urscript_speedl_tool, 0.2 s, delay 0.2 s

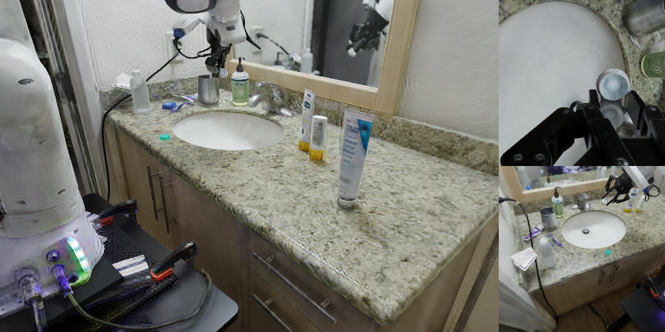R -93 183 996, -13 80 59, 38 -51 77, 34. Camera 375, 0 45 89, 100 0 0

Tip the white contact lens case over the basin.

speedl(in_tool([0.001, -0.003, 0.001, -0.63, 0.40, -0.03]), a=5)
rq_move(254)
